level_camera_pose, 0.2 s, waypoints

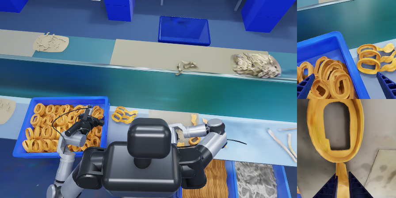R 213 1259 277, 14 99 -1, 4 0 100, 19. L -332 1057 435, 21 58 78, 95 5 -30, 103. Camera 1275, 2 88 47, 100 -2 0
R553815319514599499504500600019 L417764359521558578595505470103

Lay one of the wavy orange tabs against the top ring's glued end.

R552815319514599499504500600040
